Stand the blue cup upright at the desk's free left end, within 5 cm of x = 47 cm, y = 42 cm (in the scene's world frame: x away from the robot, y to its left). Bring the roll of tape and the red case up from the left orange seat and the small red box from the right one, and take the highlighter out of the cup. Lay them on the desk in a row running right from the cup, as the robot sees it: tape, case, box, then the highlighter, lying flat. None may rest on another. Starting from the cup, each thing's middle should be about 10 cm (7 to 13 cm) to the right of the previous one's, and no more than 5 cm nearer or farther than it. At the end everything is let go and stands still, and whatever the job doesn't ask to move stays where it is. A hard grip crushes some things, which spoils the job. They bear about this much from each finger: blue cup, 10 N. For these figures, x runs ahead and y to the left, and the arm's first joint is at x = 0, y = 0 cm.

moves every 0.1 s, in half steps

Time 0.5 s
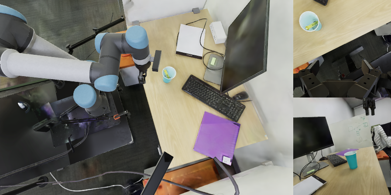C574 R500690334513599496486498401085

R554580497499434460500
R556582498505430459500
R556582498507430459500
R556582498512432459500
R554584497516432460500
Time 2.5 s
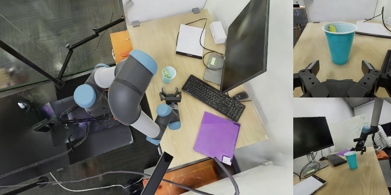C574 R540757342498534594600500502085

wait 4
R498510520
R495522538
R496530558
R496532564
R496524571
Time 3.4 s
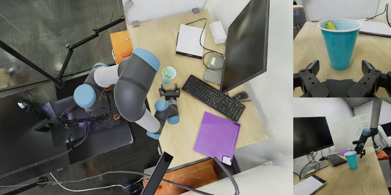C574 R540762352498534594600500502085

R495518573
R496504571
R498496565
R498466540
R498442516
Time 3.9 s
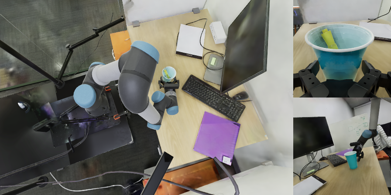C574 R539762366497534594600501503085

R500424500
R500422500
R500430500
R500436500
R501462498
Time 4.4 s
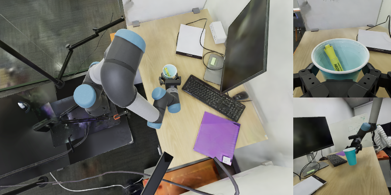C574 R539746366497534594600501503085

R501482498
hold
hold
R490494517500496500500
R479492537500490500500
R461490568500482500500
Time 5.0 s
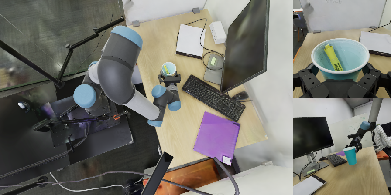C574 R536744370494534594600501506085

R451488586500476500500
R440488609500470497500
R433488622500466497500
R427492630500462497500
R426494632500462500500
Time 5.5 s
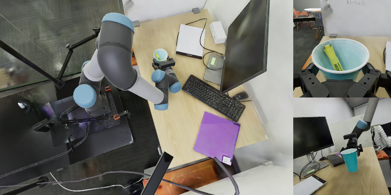C574 R522742396471534589595500531085

R426500632500462500500
R426502632500464500500
R427504630500464500500
R426504629500464500500
R427506627500464500500
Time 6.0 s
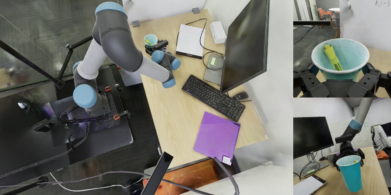C574 R505742426446534577582500557085

R429508624500464500500
R440516605500470500500
R450520587500474500500
R469538554500484500500
R480552535500490500500
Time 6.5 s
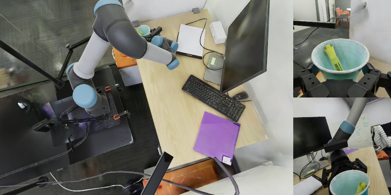C574 R493747446432534564569500573085

R494560513
R495556507
R500546500
R500538500
R500522500
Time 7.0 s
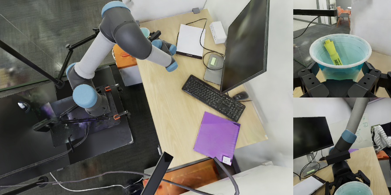C574 R492758447431534564568500573085

R502510501
hold
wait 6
R514500488
R527500475
R550500450
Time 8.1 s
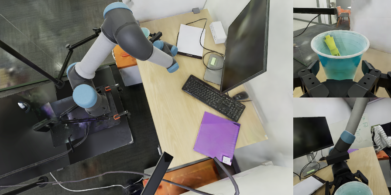C574 R495758445431534564568500574085

R562500436
R541504421496494492500
R512508418492488484500
R456512410487476474500
R425512405485470465500
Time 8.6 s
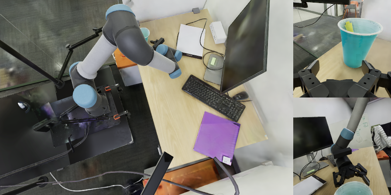C574 R499760429429542557562499578085

R388512416484462454500
R376514429483460448500
R368518465483454444500
R369522491483452441500
R389532532485450438500
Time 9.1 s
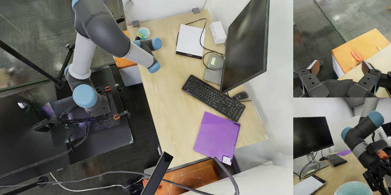C574 R469766417442579522526492596085

R409540553486452436500
R438562576490456434500
R452576581494460432500
R477600584501468430500
R490612583506472426500
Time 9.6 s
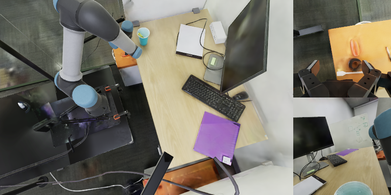C574 R457783434489599506489493599085

R508626579512478425500
R514628576515482427500
R521622564516486436500
R521612557516490443500
R518586540514494456500
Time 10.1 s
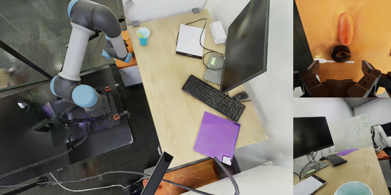C574 R460808449536592517474492596085

R515566530512496466500
R508534513504498483500
R504514505502498494500
hold
hold
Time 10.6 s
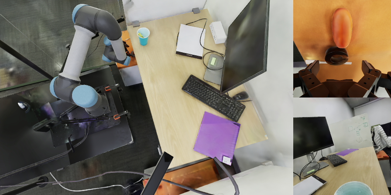C574 R462816453548585523470491595085

hold
hold
R511508505499498487500
R521520512499494477500
R535540505495500469500
R543550494494506471500
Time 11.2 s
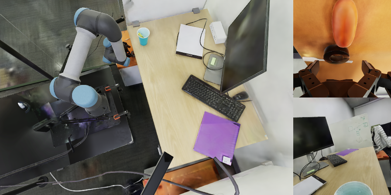C574 R467821454559578522469497595085

R535548493496506482500
R520540499499502492500
R506522502500500500460
R504510501500500500460
R500500500500500500460
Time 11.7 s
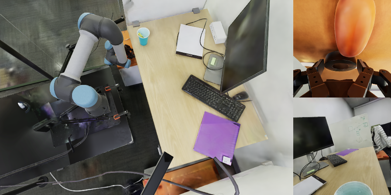C574 R470827453564575520470500596066

R502498501500500500460
R500498500500500500460
R500498500500500500460
R500498500500500500460
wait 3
R492474501
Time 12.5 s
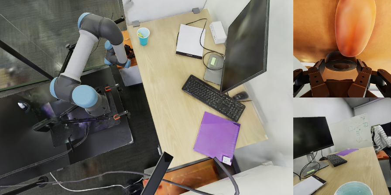C574 R470827453564575520470500596062

R484450501
R466438513504486515490
R456444528508474530490
R448434522504470550490
R448420507496474554490
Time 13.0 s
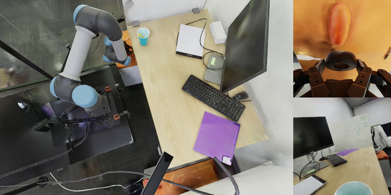C574 R461814456543586529458491590062

R452394485489478556490
R454382475487482552490
R465364456488484541490
R473360444490484527490
R501360430499486504490
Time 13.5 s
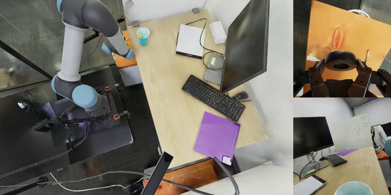C574 R453785448508597524450483585062

R522366425505488489490
R558380421507490476490
R578390425508490471490
R614422433510492465490
R632444439512492462490
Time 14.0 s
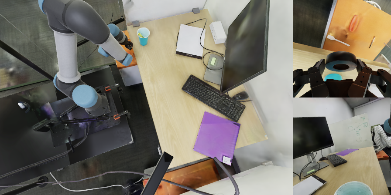C574 R465762432522593531441488580062

R650476447515492459490
R651492450515492459490
R638512465513492465490
R623520479512494469490
R580542491508496481490
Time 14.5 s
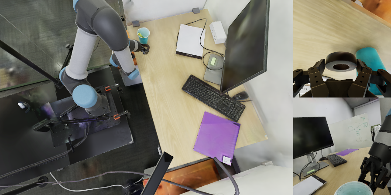C574 R498759423546578543434498575062

R550560496505498489490
R517560497
R508548499
R501526498
R501514498
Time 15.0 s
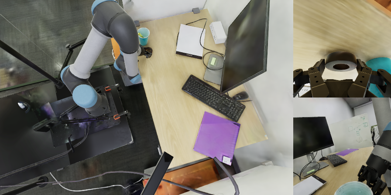C574 R504770423549574545433500574062

R501504498500500500522
R501504498500500500522
R500504500500500500522
R500506500500500500514
hold
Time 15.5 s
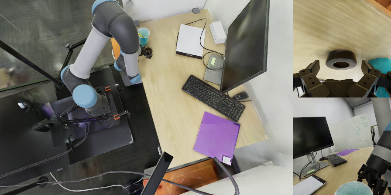C574 R504770423549574545433500574084

hold
hold
hold
R495482494
R490462490
R473440486499500502500
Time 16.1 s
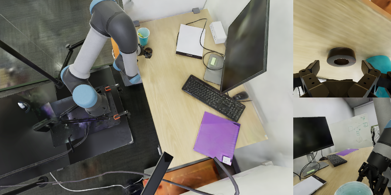C574 R502766422549575545433500574084

R459434488498500503500
R424454500492498511500
R400480513490496517500
R370508528487494525500
R358522531485494528500
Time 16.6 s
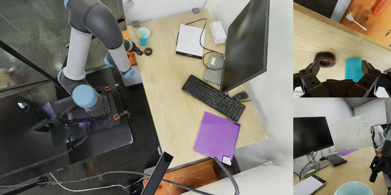C574 R482761423538583540432496573084

R354544543481492531500
R363558548482492529500
R385584555483490527500
R402602555485488528500
R427618568482488522500
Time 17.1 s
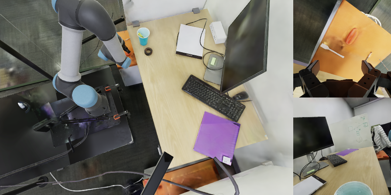C574 R455779435515594529428490568084

R443622577481488513500
R459620579482492502500
R466614572483494496500
R479592547490498493500
R490574525493498495500
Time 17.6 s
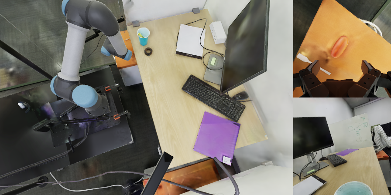C574 R448804450513597519425498566084

R497540505
R498516503
hold
hold
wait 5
R498496496496504509485
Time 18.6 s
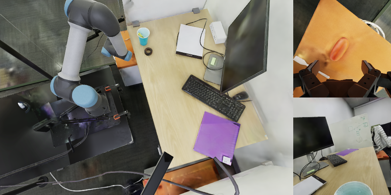C574 R447808450513598517425498566083

R499492492492510521485
R502512494492516521488
R507536497492520514500
R511572505500522490500
R513588509504522473500
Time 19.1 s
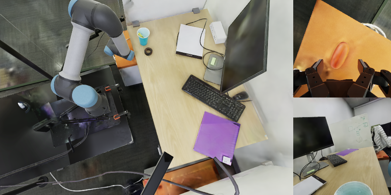C574 R448815450509599512434497575069

R509564509509526467500
R505528503511532474500
R504514501510530485500
R504528498507522493500
R503536500501510498500
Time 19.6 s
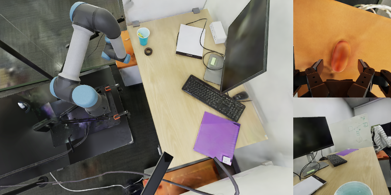C574 R450823451527595515450500587069

R503536500
R503522500500500500460
R500510497500500500460
R500502497500500500460
R501500498500502500460
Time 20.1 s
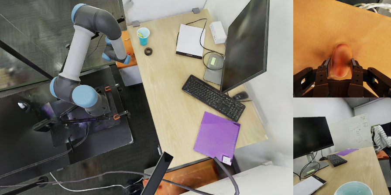C574 R450826451527595515451500587038

R501500498500500500462
R501500498499500502462
R501500498500500500462
hold
hold
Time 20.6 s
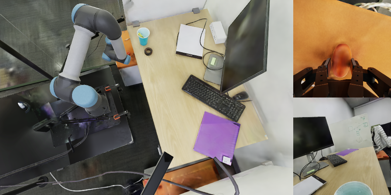C574 R450826451527595515451500587038

hold
hold
R498478499
R497454498500500503490
R500430490496490519490
R501422481493480537490
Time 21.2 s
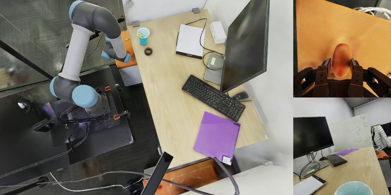C574 R449818449520597514448498586038

R502412470486474547490
R498406464482474543490
R496384460482486522490
R496366458484498501490
R504358449492508487490
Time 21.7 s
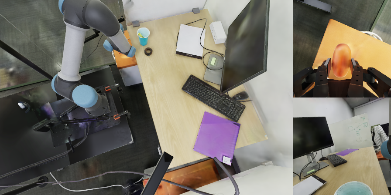C574 R448794440499600502439498580038

R516362443495508487490
R537374431503510490490
R555384426507510490490
R579398424508514489490
R591406427509514484490
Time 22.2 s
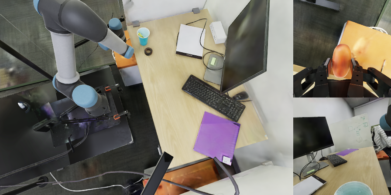C574 R459768423508600504446501584038

R609424430509516484490
R619440432510516485490
R631462436508518486490
R637476438508516486490
R639492439508516486490
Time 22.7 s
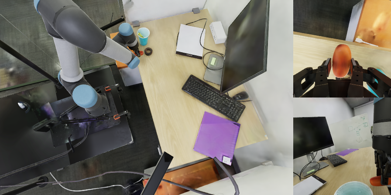C574 R487757408520598508458501591038

R638500441508516486490
R619516450506516487490
R603526458505512489490
R566546473503508492490
R539558483501504496490
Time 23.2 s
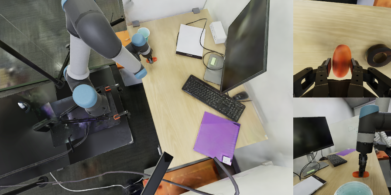C574 R510763399529595510467500594038

R513554495
R508538499
R504518501
R503508500
R503502500501500498520
